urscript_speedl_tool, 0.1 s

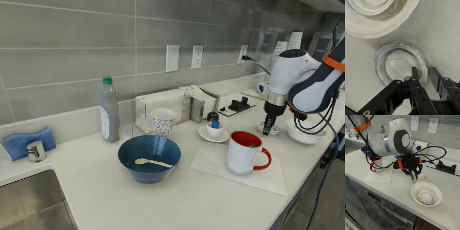R 435 371 688, 18 94 28, -50 33 -80, 26. Camera 393, 3 43 90, 100 -8 0

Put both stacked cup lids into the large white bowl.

speedl(in_tool([-0.011, -0.002, 0.014, 0.00, 0.00, 0.00]), a=5)
rq_move(177)
